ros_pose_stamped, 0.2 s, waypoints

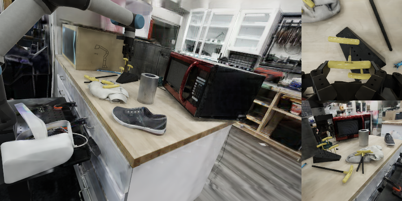R 698 319 167, 0 -5 -100, 5 100 -5, 76. Camera 136 -660 325, 62 69 -37, 78 -60 19
pose: {position: {x: 0.6978, y: 0.3191, z: 0.1668}, orientation: {x: -0.025, y: -0.999, z: 0.025, w: 0.002}}
gripper: {position: 0.0755}

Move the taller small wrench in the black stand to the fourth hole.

pose: {position: {x: 0.7185, y: 0.3320, z: 0.1828}, orientation: {x: 0.031, y: -0.999, z: 0.009, w: 0.002}}
gripper: {position: 0.0356}
